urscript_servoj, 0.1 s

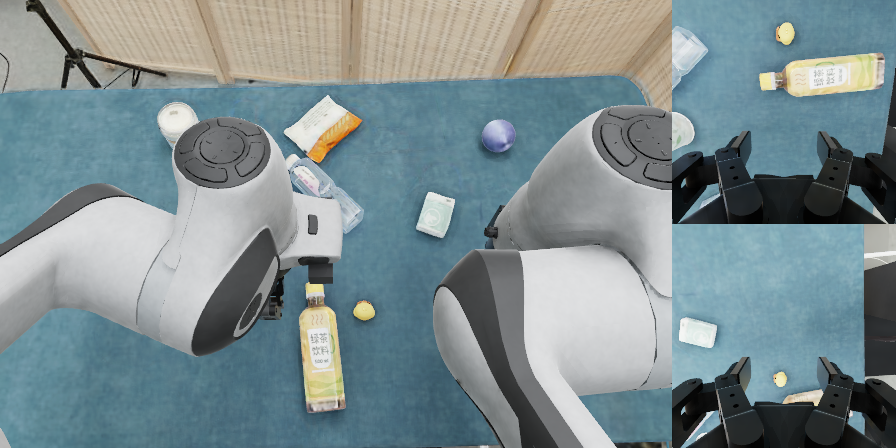R joints 8 -35 3 -157 2 122 55, 337 -181 257, 0 0 -100, -100 1 0, 60. L joints -9 -24 -17 -156 -10 133 22, 338 89 202, -1 -1 -100, -100 -10 1, 60. Camera 166 -6 836, 38 3 -93, 8 -100 0
servoj([0.1443, -0.6136, 0.0527, -2.7438, 0.0373, 2.1333, 0.9658]) # right
rq_move(76) # right
servoj([-0.1594, -0.4109, -0.2935, -2.7275, -0.1741, 2.3198, 0.3809]) # left
rq_move(76) # left

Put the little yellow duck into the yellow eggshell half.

servoj([0.1039, -0.6628, 0.0063, -2.7086, 0.0068, 2.0424, 0.9200]) # right
rq_move(75) # right
servoj([-0.1745, -0.3130, -0.3600, -2.7055, -0.1719, 2.4044, 0.2933]) # left
rq_move(77) # left
